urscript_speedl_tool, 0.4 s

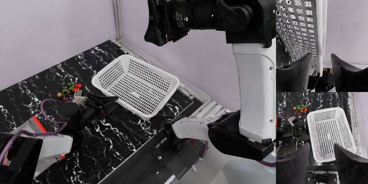R 44 255 416, -60 41 68, 75 0 66, 48. L -100 592 441, 59 8 80, 4 -100 7, 40. Camera 698, 0 77 64, 100 0 0

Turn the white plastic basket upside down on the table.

speedl(in_tool([0.000, 0.000, 0.002, 0.02, 0.00, -0.01]), a=5) # right
rq_move(114) # right
speedl(in_tool([0.000, 0.002, 0.028, 0.00, 0.00, 0.00]), a=5) # left
rq_move(138) # left
